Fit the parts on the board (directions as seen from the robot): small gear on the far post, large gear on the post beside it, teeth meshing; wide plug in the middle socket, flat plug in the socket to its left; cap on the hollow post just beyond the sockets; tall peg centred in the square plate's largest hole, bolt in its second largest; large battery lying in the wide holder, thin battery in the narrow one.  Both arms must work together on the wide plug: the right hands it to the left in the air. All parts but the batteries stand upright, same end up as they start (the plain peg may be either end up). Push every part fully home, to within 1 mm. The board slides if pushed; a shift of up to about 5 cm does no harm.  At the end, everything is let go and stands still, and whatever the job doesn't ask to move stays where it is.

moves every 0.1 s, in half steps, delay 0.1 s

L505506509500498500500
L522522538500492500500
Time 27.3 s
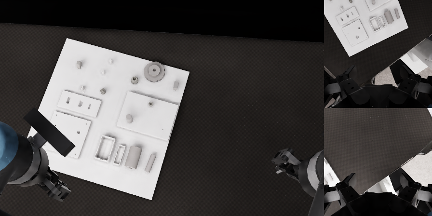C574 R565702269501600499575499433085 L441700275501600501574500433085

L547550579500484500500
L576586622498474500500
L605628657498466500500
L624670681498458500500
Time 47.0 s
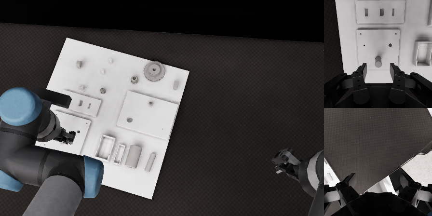C574 R565702269501600499575499433085 L429759306500600501596500472046

hold
hold
hold
hold
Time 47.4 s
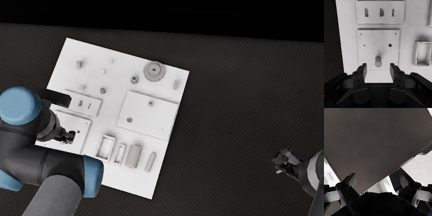C574 R565702269501600499575499433085 L429758306500600501596500472046

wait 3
L524504499
L582508495
L661516483
L735524463
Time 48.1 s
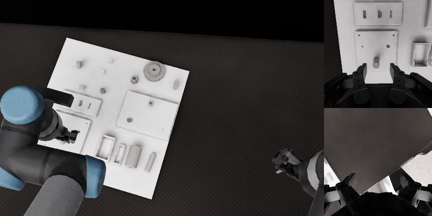C574 R565702269501600499575499433085 L435759306501600501596500472046

L703522465
L725524444498498500500
L715524429
L687522430
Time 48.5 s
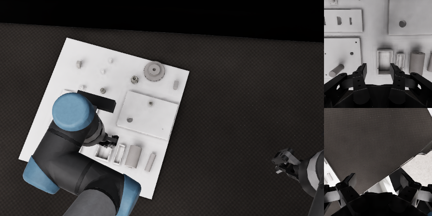C574 R565702269501600499575499433085 L462761302501600501596500472046

L634518442
L584514460
L543510475
L520508486
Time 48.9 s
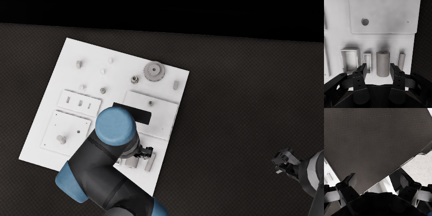C574 R565702269501600499575499433085 L477762296501600500596499473046

L509506491
L503506492
L501506494
L500504496
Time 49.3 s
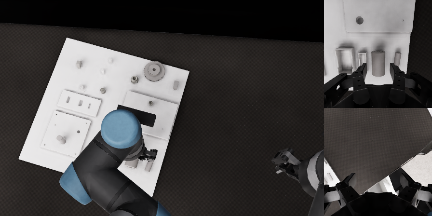C574 R565702269501600499575499433085 L479763295501600500596500473046

hold
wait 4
L500514502
L498542502
L498556500
